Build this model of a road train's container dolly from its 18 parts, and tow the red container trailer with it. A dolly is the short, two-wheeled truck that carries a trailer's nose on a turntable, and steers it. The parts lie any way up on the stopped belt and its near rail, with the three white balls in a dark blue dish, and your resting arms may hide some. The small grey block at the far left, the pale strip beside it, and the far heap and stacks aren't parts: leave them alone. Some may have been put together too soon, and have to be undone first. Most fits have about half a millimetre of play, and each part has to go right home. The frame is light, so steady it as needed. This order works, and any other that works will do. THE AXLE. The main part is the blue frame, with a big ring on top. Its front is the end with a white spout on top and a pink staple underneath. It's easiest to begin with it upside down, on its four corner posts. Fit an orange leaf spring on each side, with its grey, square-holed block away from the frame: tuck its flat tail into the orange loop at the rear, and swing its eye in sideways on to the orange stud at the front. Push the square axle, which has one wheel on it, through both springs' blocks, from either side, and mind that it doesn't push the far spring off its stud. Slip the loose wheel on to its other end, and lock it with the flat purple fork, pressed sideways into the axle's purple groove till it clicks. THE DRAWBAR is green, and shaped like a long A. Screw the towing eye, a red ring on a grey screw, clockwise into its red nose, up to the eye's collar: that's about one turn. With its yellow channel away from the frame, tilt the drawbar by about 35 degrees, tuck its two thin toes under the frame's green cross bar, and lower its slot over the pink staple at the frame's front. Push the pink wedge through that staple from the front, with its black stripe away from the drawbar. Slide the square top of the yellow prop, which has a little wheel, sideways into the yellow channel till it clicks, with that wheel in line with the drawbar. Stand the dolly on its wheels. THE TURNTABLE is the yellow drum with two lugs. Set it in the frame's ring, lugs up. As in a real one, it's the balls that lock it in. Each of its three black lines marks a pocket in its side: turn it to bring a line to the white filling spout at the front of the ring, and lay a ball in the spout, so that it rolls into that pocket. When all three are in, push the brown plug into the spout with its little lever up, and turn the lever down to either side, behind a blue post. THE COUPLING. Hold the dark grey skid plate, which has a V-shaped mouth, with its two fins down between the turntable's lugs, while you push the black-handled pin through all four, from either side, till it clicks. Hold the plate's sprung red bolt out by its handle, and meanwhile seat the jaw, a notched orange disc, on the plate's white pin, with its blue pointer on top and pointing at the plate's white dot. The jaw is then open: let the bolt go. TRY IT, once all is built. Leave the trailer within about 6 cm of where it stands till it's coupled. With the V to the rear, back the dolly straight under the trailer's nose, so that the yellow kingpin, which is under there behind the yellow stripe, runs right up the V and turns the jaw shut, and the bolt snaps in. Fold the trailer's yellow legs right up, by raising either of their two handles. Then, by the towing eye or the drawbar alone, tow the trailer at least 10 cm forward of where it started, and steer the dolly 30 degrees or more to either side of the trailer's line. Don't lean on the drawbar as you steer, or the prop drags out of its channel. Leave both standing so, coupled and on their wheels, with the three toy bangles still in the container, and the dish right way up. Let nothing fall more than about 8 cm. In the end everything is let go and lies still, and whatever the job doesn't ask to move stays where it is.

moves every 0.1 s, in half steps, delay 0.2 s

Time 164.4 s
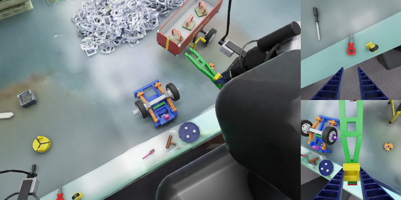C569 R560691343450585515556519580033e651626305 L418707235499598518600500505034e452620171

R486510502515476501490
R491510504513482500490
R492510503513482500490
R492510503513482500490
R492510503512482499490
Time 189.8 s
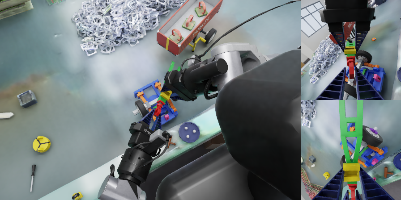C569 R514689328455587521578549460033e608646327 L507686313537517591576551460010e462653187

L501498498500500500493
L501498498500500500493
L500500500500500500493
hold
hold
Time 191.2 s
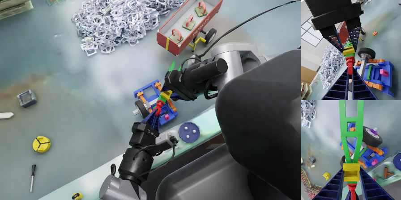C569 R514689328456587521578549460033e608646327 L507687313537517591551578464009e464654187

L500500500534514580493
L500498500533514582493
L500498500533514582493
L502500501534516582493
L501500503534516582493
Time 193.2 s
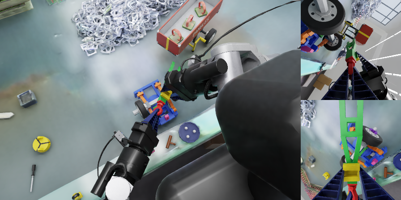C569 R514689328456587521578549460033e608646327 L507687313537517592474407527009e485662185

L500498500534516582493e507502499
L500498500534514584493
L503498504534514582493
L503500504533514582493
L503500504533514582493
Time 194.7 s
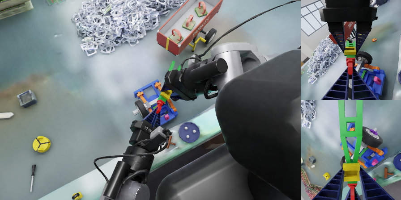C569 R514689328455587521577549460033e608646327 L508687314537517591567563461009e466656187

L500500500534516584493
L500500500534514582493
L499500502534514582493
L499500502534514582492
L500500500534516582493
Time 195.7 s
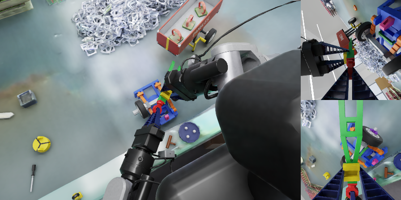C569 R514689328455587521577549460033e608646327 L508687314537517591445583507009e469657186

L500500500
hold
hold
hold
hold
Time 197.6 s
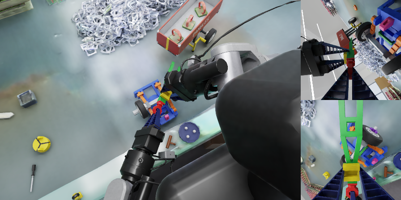C569 R513689328455587520578549461033e608646327 L508687313537516592445583507011e471657185

hold
hold
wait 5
L500500500500500500529
L500500500500500500529
L500500500500500500516
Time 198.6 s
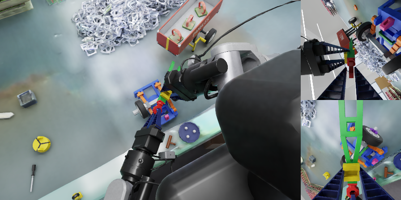C569 R514689328455587521578549460033e608646327 L508687313537516592445583507032e471657185

hold
hold
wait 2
L499500502492498485500
L499500502486496470500
L503494504488494467500
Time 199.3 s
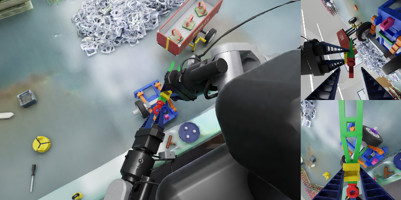C569 R514689328455587521578549460033e608646327 L507688313536517592449586504048e470657185

L504496502489494465500e503502499
L502496501489494465500
L499498502488494467500
L499498502486494466500
L501496503486494466500
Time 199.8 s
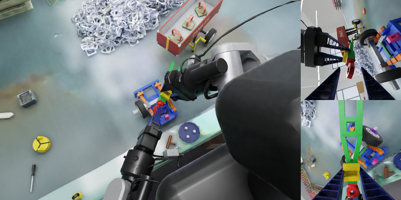C569 R514689328455587521578549460033e608646327 L507688313537517592479597490048e468656186

L501494503487494464500
L501494503489494465500
L501496503488494467500
L501496503486496466500
L502496501486496466500
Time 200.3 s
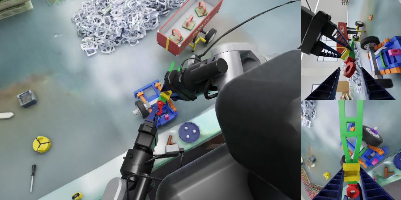C569 R514689328455587521578549460033e608646327 L507688314536517592512597477048e466656187

L501496503488494467500
L503496504489494465500
L501496503487494464500
L501496503486494466500
L502496501488494467500
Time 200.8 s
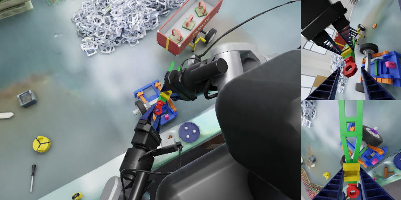C569 R514689328455587521578549460033e608646327 L507688314537517591544583467048e465655187

L502494501489494465500
L501496503487494464500
L501498503486494466500
L501496503488496467500
L502496501494498481500
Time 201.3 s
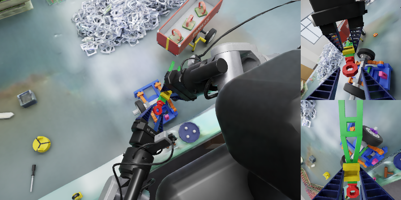C569 R514689328455587521578549460033e608646327 L507688314537517592570560461048e464655188

hold
hold
hold
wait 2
L500498500500500500460
L500498500500500500460
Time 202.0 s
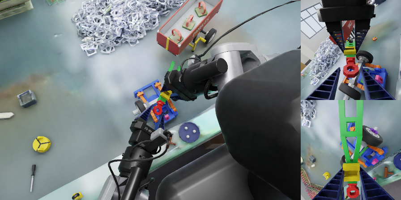C569 R514689328455587521578549460033e608646327 L507687314537516591575553460048e463655188

L500498500500500500467
L500500500500500500470
L500500500500500500470
L500500500500500500470
hold
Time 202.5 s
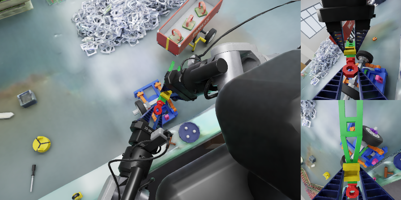C569 R514689328455587521578549460033e608646327 L507687314537516591575553460031e463655188

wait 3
L500500500504502509490
L500500500507504517490
L500500500509504522490
L500500500511504528490
L500500500511504528490
L500500500511506526490
L500500500512506529490
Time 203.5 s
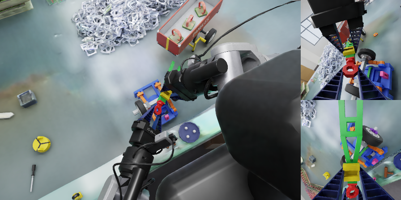C569 R514689328455587521578549460033e608646328 L507687314537517591560571463031e463655188

L500500500512504529490
L500500500511504528490
L500500500511506528490
L500500500500500500490
L500500500500500500490
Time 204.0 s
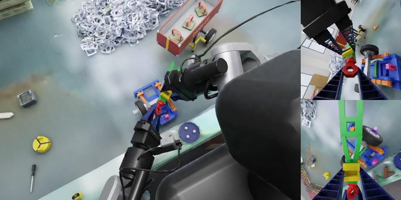C569 R513689328455587521578549460033e608646328 L507687314537517591538587469031e464655188

L500500500502502505490
hold
hold
hold
hold
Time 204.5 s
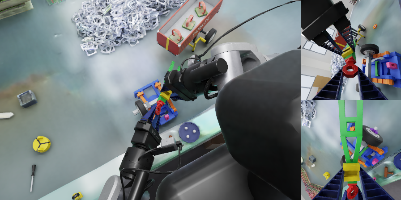C569 R513689328455587521578549460033e608646328 L507687314537517591538587468031e464655188

L500500500502500501514
L500500500502500501514
L500500500500500500512
hold
hold
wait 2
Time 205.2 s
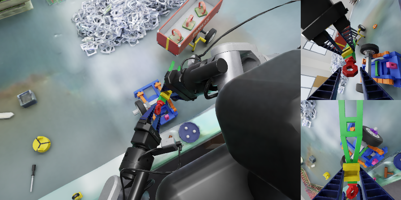C569 R514689328455587521578549460033e606644329 L507687314537516591538587469044e464654186

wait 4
R502480492497488492490 L495498484
R505460485496476482490 L487494469
R504454488497474480490 L482496460
R505464482497474480490 L482494460
R507476477494472481490e464442536 L476500472486494493500
R507482472492472480490e468436533 L467508486472492484500
R512490477492474480490 L466504492471492481500
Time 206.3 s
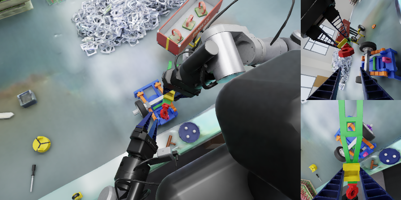C569 R516681321468595505592532479033e598636335 L503686306536519591541585466044e462648182

R510494471491472482490 L465504494472490484500
R511498470489472481490e466462514 L466504492471490483500
R512500468489472481490e468456515 L466504492471490483500
R513500475488474483490 L465506494472488484500
R511500470486474484490 L465506494474486485500
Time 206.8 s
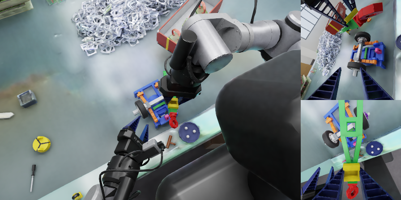C569 R520680314486599490599514502033e589626340 L493689304533538586559563449044e450638184

R511504470486474484490e467474503 L462506494473486486500
R512504468485472486490e467468503 L462508494471484486500
R514508473485472486490 L462508496471484487500
R511512470482472486490 L463508497472484488500
R510520471482474486490e465490494 L463504497474482489500
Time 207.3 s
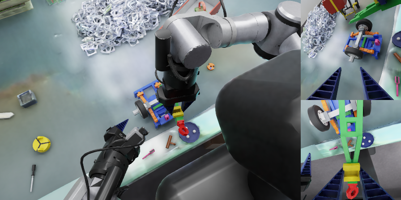C569 R523680305504597475596503527033e580620341 L484692301528556578575538446044e440629190

R511524474483474489490e465486494 L462504494475480487500
R508540484485474490490 L465502494474480489500
R507554486483476489490 L464504491473478491500
R506560492490488493490 L463502493476478490500
R504558497e491508495 L463502493476476490500
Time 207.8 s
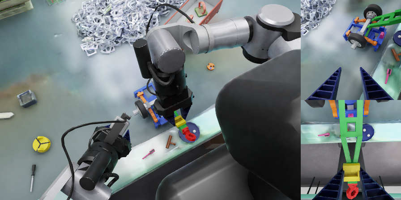C569 R525688299520591463586501550033e572621338 L475694299522572566588515454044e434622197

R502532496e496490503 L459504493477474493500
R504510502 L461506494478476491500
L496526491489496490500
L529542492504516488500
L531536487501512489500
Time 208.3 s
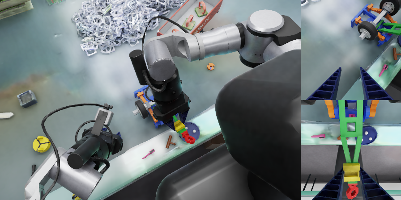C569 R526696299522590462586501551033e570622337 L469696297519581556595500468044e432619201

Re497480505 L527538487501512489500
Re496478504 L542546488507520486500
R502500505 L526538489503512490500
L522534487502510492500
L531534491505514489500
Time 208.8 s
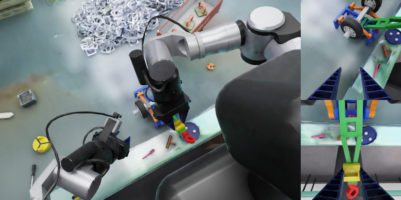C569 R526696299522590462586500551033e569620338 L479706294536575555588491454044e433623201

L529538488504514488500
L512522495503506495500
L509518496502504496500e507518499
Re496486503 L516518495503508495500
Re496486503 L513522493500506496500
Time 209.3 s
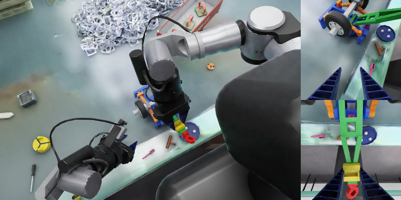C569 R526696299522590462586501551033e569620338 L485711293547570554582488444044e434627202

L509518496500504496500
L508512497502504496500
L506512496
L507512495501502498500
L508512493502504496500
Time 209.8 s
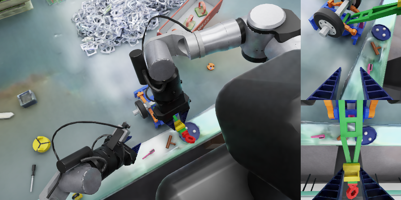C569 R526696299522590462586500551033e569619338 L488715292552567553579486440044e435631202

L507514495500504496500
L504510496
L499506497
hold
hold
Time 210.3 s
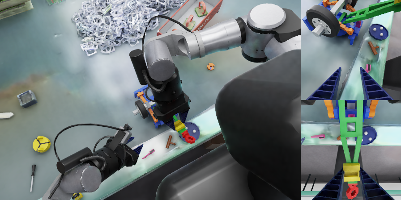C569 R526696299522590462586501551033e569619338 L490717291555565552577485438044e436633202

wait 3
R500504500
R500510500
R502508501
R501504498
R501502498
hold
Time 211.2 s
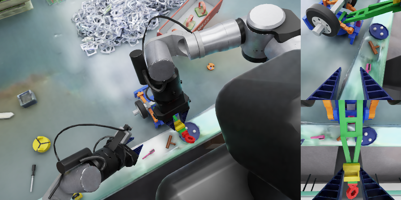C569 R526697299522590462586501551033e569619338 L490717291555566552577484438044e436633202

hold
hold
hold
hold
R499502497
R499502497501502498490
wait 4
R497502505
R495506509504500502490
R498504508
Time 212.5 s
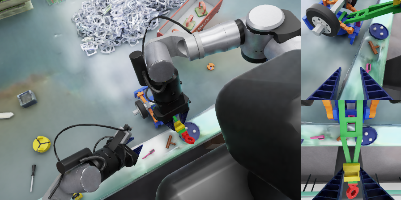C569 R525697299522590462587500550033e569619338 L490717291555566552577484438044e436633202

R500504500505500503490
R502508496507500504490
R504510496509498505490
R504506496506500505490
R502502496
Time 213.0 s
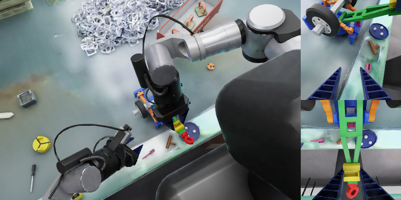C569 R525700299520592467586499550033e569619338 L490717291555566552577484438044e436633202

hold
hold
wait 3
R504512493511500505490
R506524488520500510490
R512530486522496514490
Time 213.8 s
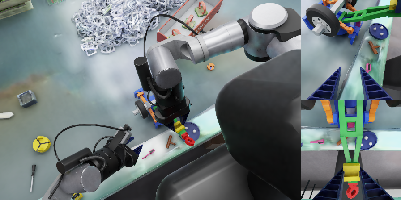C569 R525701299516594471587500549033e571619339 L490717291555566552577484438044e436633202

R511532488522496514490
R509532487522498514490
R508532488524498514490
R509530491521496511490
R507524490518496509490
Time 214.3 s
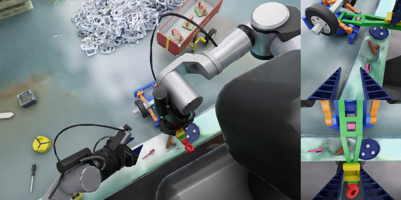C569 R527710297504600494587500549033e573619339 L490717291555566552577484438044e436633202

R505520491514498507490
R506512492507498504490
R504510496505498503490e500516496
R504512497507500504490
R503512495507500504490
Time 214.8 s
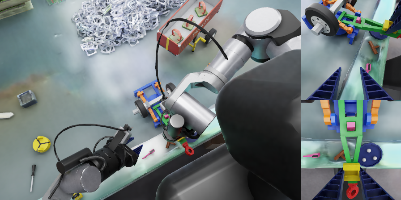C569 R528714296497600505586500550033e571621338 L490717291555566552577484438044e436633202

R504512496507498504490
R504514496507498504490
R504512496507500504490
R504506497
R504502497
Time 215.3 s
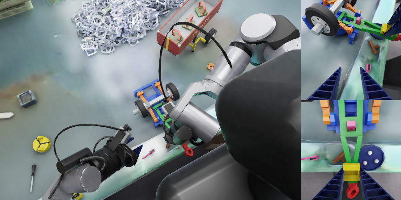C569 R528717295493599512587500550033e570624337 L490717291555566552577484438044e436633202

hold
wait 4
R501500498498500499514
R501500498498500499510
R500500500500500500508
R496500503
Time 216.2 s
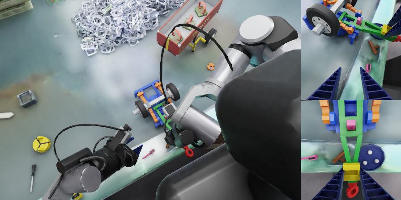C569 R528718295494599512586500550042e570625336 L490717291555566552577484438044e436633202

hold
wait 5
R501474498 L504496493489494508500
R504450496 L508492484478490516500
R500438496 L518482482478492522500
R501438494 L518482482478490522500
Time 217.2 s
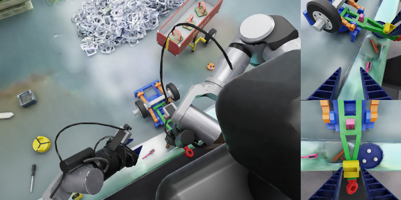C569 R529713294494599512587499550042e571623337 L489717289549572548580483443044e436633203

R518456518501494503500 L517480488482492518500
R536474543503490504500 L513484491484494514500
R544486549503490504500e578486524 L510488494487494513500
R544488545501490503500e581488517 L512488495488494514500
R546486546499490502500 L512488490487494513500
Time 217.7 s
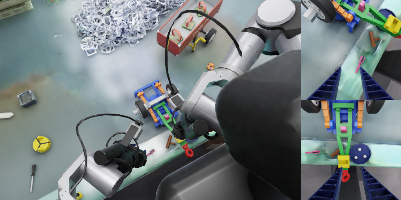C569 R535703301491599514583500555042e580614341 L492715285532587536587487453044e437637208

R541486548501490503500 L513488493487494512500
R540488549501490503500 L510490494488494514500
R541490552502490501500 L512490490487494516500
R539492551502492501500 L512490490488494514500
R540492549501492503500e579478486 L511490492488492514500
